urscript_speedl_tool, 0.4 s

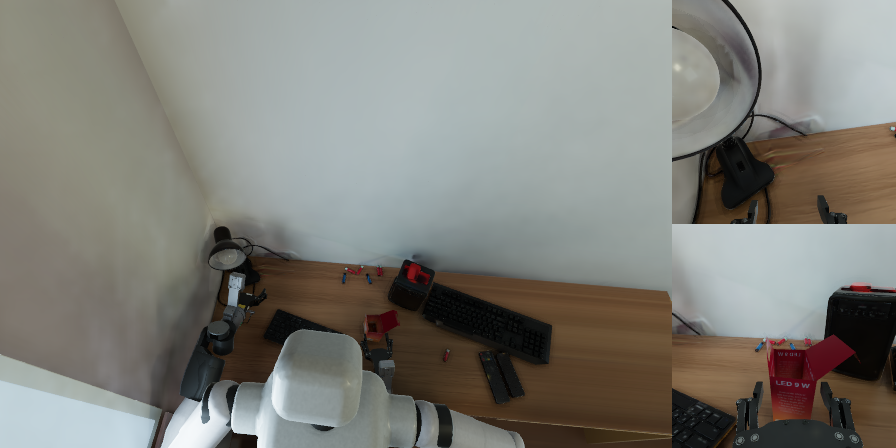R 171 1266 359, -7 10 99, 100 4 7, 66. L -258 1235 514, 17 58 80, 98 0 -21, 70. Camera 1362, 2 84 54, 100 -3 0

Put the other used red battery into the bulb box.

speedl(in_tool([0.005, 0.013, -0.039, -0.02, -0.02, 0.00]), a=5) # right
rq_move(162) # right
speedl(in_tool([0.000, 0.000, 0.000, 0.00, 0.00, 0.00]), a=5) # left
rq_move(0) # left
